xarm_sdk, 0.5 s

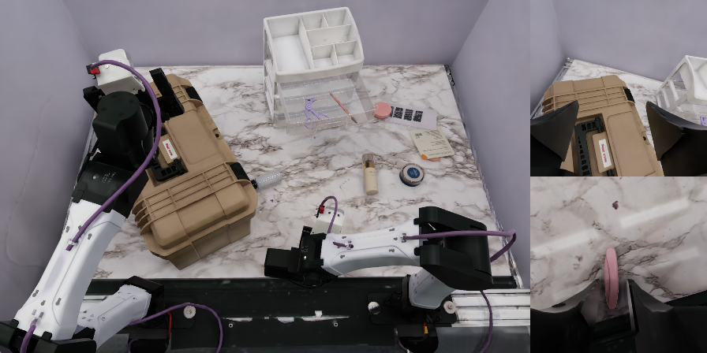R 129 -88 23, 61 -21 -76, -29 -96 3, 34. L 343 264 384, 98 16 -8, 17 -97 18, 87. Camera -165 41 952, 49 -1 -87, -2 -100 0
right.set_servo_cartesian([128.7, -88.1, 22.8, 178.0, -40.4, -15.8])
right.set_gripper_position(332)
left.set_servo_cartesian([343.4, 264.1, 384.3, 114.3, -78.3, 75.2])
left.set_gripper_position(850)

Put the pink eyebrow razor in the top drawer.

right.set_servo_cartesian([128.8, -84.9, 15.7, 179.1, -39.6, -16.7])
right.set_gripper_position(336)
left.set_servo_cartesian([343.4, 264.2, 384.4, 114.1, -78.3, 75.3])
